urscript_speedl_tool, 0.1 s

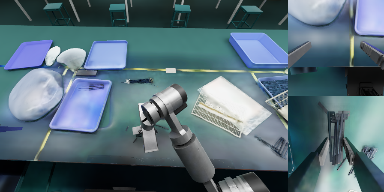R 9 539 153, -2 99 14, -15 -14 98, 25. L -549 451 144, 1 95 32, 100 0 -4, 92. Camera 584, 0 83 55, 100 0 0

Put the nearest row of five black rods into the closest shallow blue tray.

speedl(in_tool([0.201, 0.115, -0.004, -0.41, 0.02, -0.36]), a=5) # right
rq_move(255) # right
speedl(in_tool([0.000, 0.000, 0.000, 0.00, 0.00, 0.00]), a=5) # left
rq_move(0) # left
